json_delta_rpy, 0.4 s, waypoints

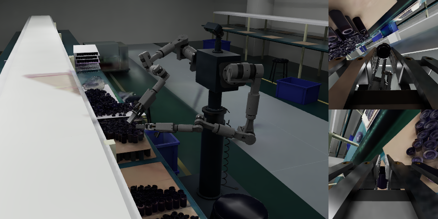R 554 140 156, 73 22 -65, -36 -68 -64, 10. L 515 186 131, 83 -56 -7, 52 71 46, 26. Camera 939 1736 817, -32 -88 -34, -94 34 0

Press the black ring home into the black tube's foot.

{"right": {"position": {"x": -5.4, "y": 6.2, "z": -3.1}, "rotation": {"roll": -0.1, "pitch": -0.1, "yaw": 0.1}, "grip": 0.15}, "left": {"rotation": {"roll": -0.1, "pitch": -0.1, "yaw": -0.1}, "grip": 0.24}}
